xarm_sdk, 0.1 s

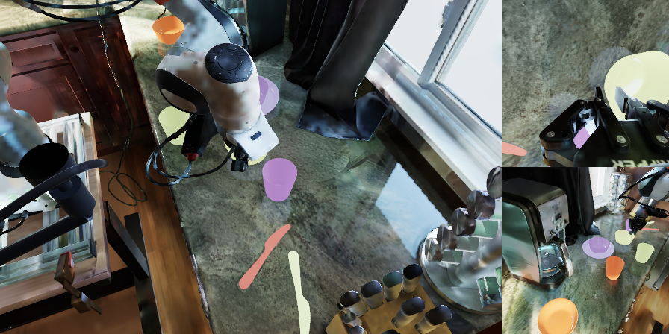R 487 -192 48, 12 22 -97, 47 85 25, 26. Camera 337 -672 679, 20 57 -80, 94 -34 -1
arm.set_servo_cartesian([486.8, -191.9, 48.0, 165.7, -0.1, 151.3])
arm.set_gripper_position(254)

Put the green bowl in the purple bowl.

arm.set_servo_cartesian([486.3, -191.0, 51.0, 165.5, -0.1, 151.2])
arm.set_gripper_position(251)
